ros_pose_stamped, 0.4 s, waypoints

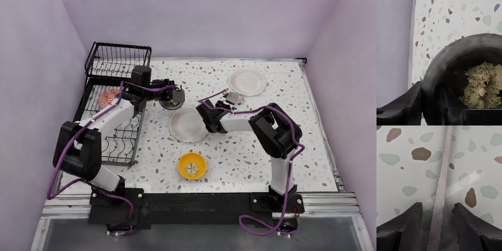R 378 -126 19, 76 -42 -50, -48 -88 2, 34. L 404 114 186, 57 -69 -44, -68 -10 -73, 17. Camera -195 32 942, 49 1 -87, 4 -100 1
right_pose: {position: {x: 0.3783, y: -0.1257, z: 0.0191}, orientation: {x: 0.840, y: -0.209, z: 0.483, w: 0.132}}
right_gripper: {position: 0.0341}
left_pose: {position: {x: 0.4036, y: 0.1141, z: 0.1862}, orientation: {x: -0.519, y: 0.670, z: -0.531, w: 0.017}}
left_gripper: {position: 0.0172}

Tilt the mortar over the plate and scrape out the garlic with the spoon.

right_pose: {position: {x: 0.3774, y: -0.1257, z: 0.0191}, orientation: {x: 0.842, y: -0.209, z: 0.480, w: 0.133}}
right_gripper: {position: 0.0000}
left_pose: {position: {x: 0.4112, y: 0.1120, z: 0.2005}, orientation: {x: -0.501, y: 0.663, z: -0.555, w: 0.034}}
left_gripper: {position: 0.0000}
